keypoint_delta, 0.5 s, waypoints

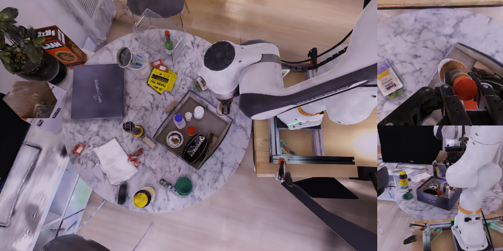R 154 694 217, 26 97 0, -7 2 -100, 27. Camera 996, 0 98 18, 100 0 0

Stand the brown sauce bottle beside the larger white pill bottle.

R470514479497501468500499522
